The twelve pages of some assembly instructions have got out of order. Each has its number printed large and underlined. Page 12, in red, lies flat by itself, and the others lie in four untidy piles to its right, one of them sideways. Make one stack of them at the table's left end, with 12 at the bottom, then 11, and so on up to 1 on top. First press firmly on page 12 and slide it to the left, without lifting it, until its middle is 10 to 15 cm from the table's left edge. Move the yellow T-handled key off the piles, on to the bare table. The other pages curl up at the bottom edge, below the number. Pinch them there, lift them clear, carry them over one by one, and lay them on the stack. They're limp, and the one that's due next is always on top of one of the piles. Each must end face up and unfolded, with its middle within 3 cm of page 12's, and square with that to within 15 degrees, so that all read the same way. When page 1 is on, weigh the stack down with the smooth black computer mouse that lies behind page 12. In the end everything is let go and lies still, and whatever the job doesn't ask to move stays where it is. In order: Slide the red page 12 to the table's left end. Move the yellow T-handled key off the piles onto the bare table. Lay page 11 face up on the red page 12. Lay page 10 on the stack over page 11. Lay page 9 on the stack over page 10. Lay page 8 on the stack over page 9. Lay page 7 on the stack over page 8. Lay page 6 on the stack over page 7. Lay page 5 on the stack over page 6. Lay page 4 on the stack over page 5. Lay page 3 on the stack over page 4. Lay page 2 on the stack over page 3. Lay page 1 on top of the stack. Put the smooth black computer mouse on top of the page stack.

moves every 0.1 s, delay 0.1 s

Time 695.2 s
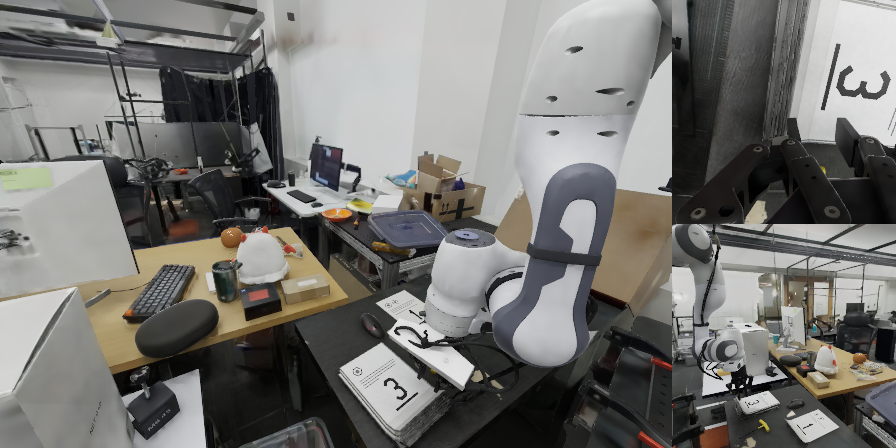C521 R551629357497600508428492569035e590465330

R541499525500474500500
R540498524500473500500
R539497522500473500500
R539497521500473500500
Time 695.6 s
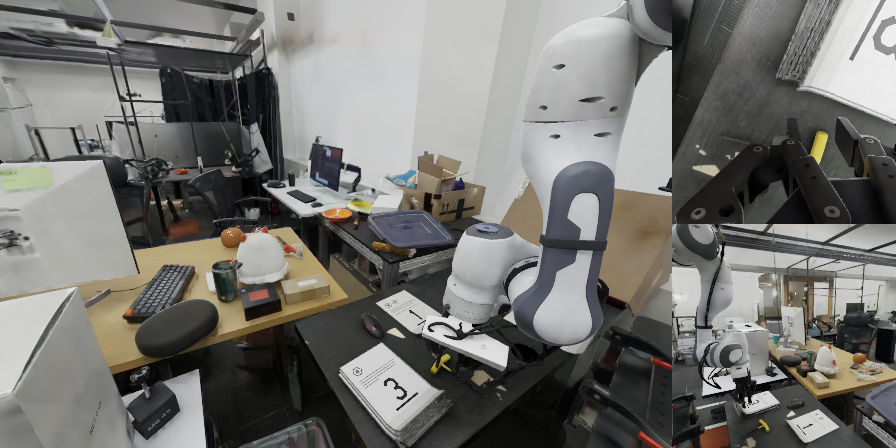C521 R564630366497600508413493548035e595465339

R539496521500473500500
R539496521501473500500
R539496522501473500500
R538497521500473500500
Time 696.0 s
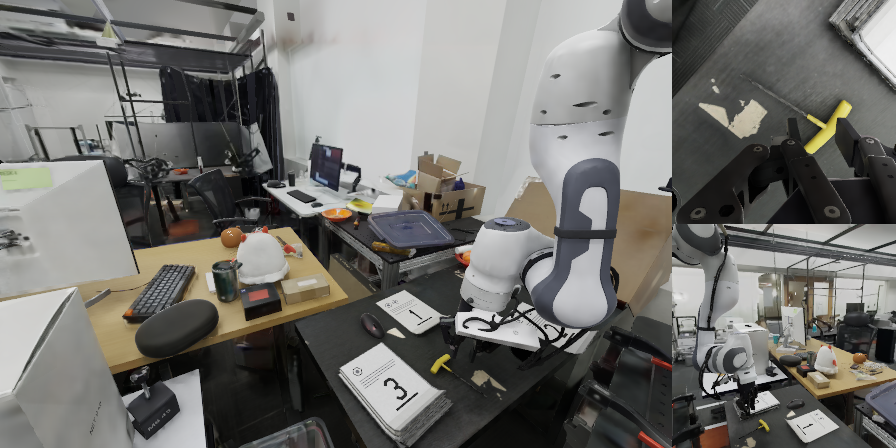C521 R577630375497600508403495523035e601465347

R538498521500474500500
R538498522500474500500
R538499522500473500500
R538499522500473500500
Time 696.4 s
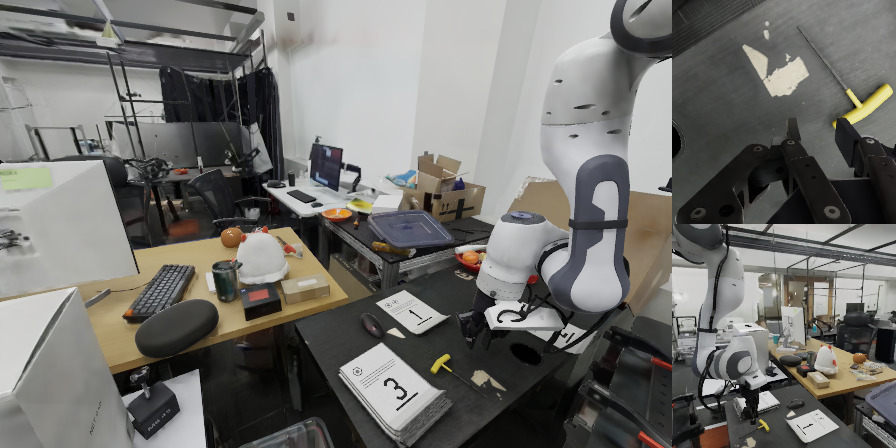C521 R589630382497600508400497496035e607465353

R536500524500473500500
R536501526501473500500
R536501527501473500500
R536502526501473500500
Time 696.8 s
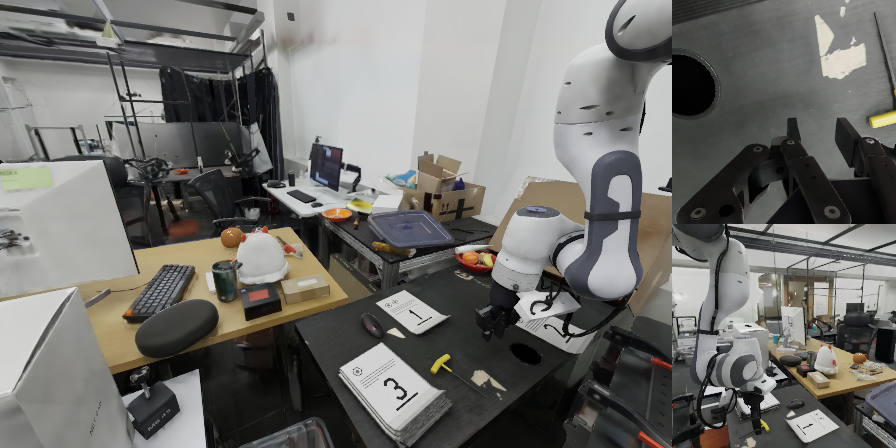C521 R602629390497600507405499470035e616465359

R536504526500473500500
R537505526500473500500
R537506527500473500500
R536506527500473500500
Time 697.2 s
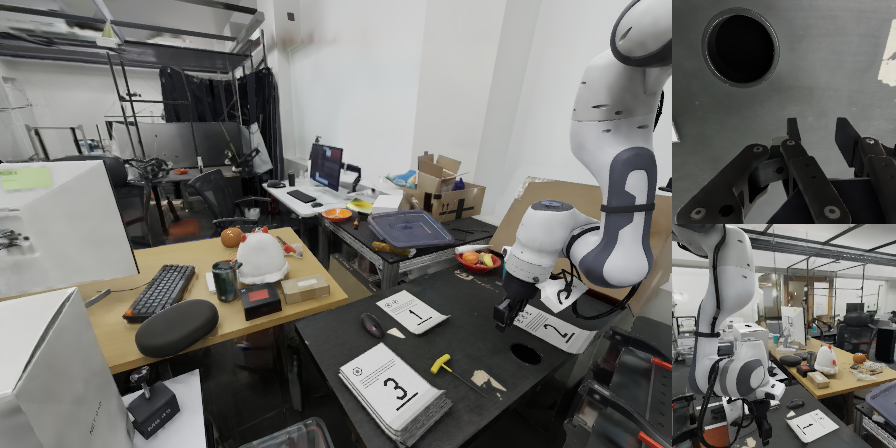C521 R614629398496600508416501445035e628465365

R535506527501473500500
R535505528501473500500e569507514
R535505528501473499500
R533505527501473499500
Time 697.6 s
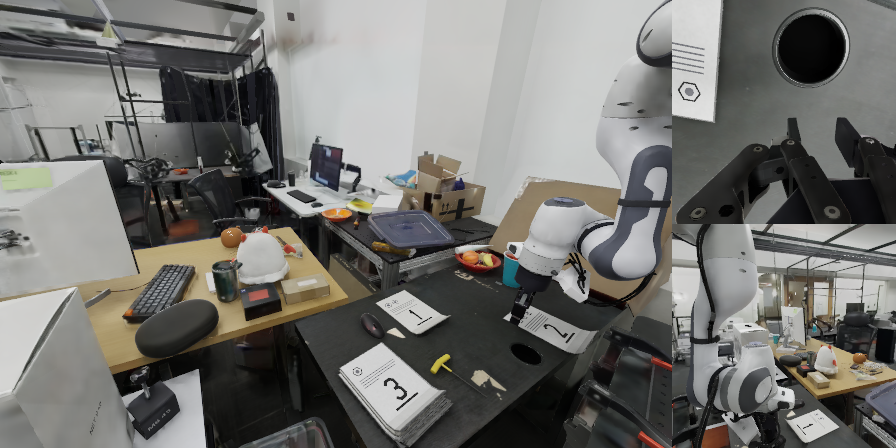C521 R627629406496600507434503425035e646465370

R533505527501473500500
R533505527501473500500
R534505525501472500500
R535505523501472500500
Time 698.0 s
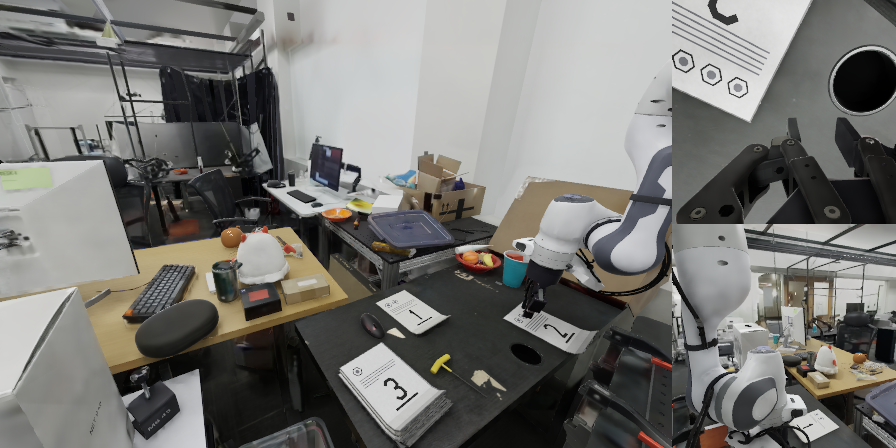C521 R639629413497600507458505410035e663467370

R535505518501472501500
R535505515501473501500
R534505510501473501500
R534504506501473500500
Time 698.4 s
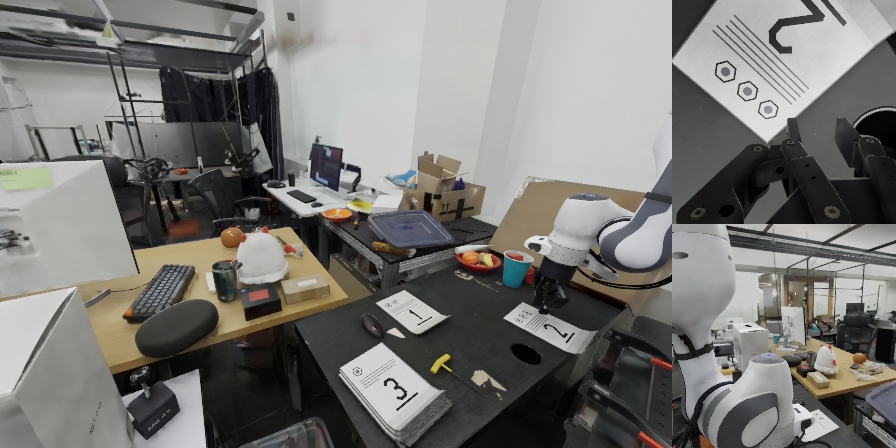C521 R653630418497600506486506401035e677468368

R534504501502472500500
R534503497502472500500
R535502492502472500500
R535502487502472500500
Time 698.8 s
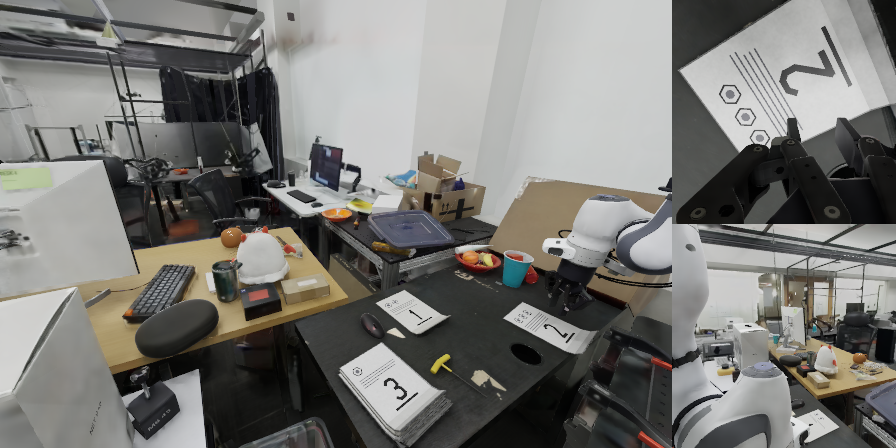C521 R665631416497600506514506401035e686470364

R532501483502474501500
R526500481502477501500
R519499482502480502500
R508498489503487502500
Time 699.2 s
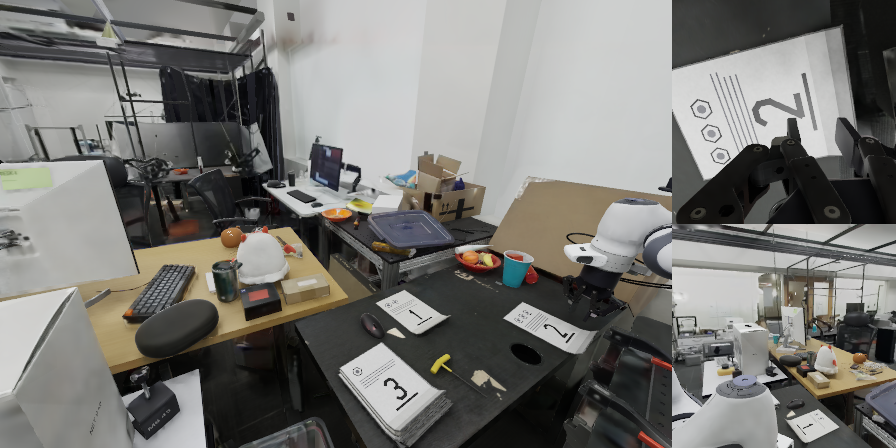C521 R677632411497600505539505408035e694470360

R504497492503489502500e509499493
R503497494503490502500
R504497494503491502500
R505496494503492502500
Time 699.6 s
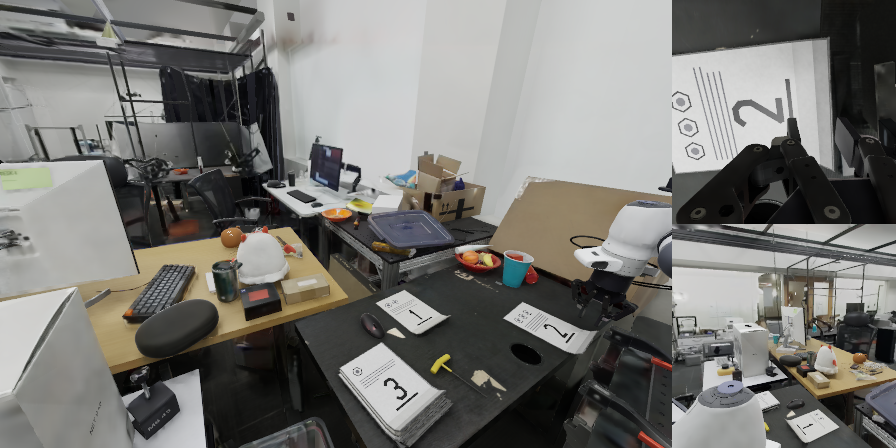C521 R680632408497600505549505413035e696470358

R506496494503493502500
R505496494503494502500
R505496494503494502500
R505495494502494502500
